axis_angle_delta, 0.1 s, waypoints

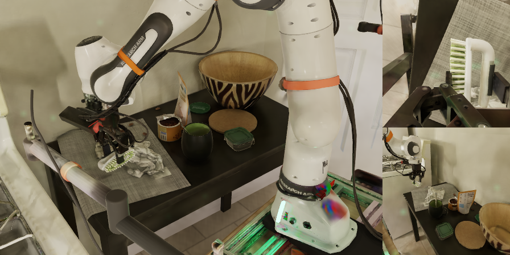R 453 262 135, -9 -3 -100, 100 3 -9, 55. Camera -427 846 871, 60 -61 -53, -72 -70 0

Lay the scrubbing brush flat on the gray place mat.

position: 0.9 2.7 -7.6; rotation: 0.89 0.07 -0.44 1.8; gripper: 3.0
